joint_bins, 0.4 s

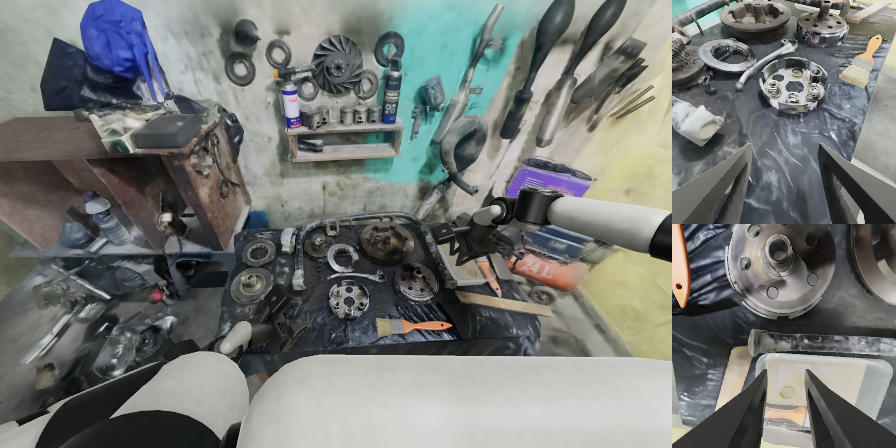R joints -41 60 -55 -99 -10 12 -64, 479 -250 102, -3 16 -99, 99 17 0, 31. L joints 48 87 7 -136 35 -9 -13, 338 148 59, 53 -71 -47, -80 -60 0, 56. Torso joints 663. Base. Camera 64 63 634, 71 1 -70, 1 -100 0

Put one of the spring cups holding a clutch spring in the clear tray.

125 118 115 97 136 189 139 85 122 213 93 136 154 58 166 157 128 128 128 128
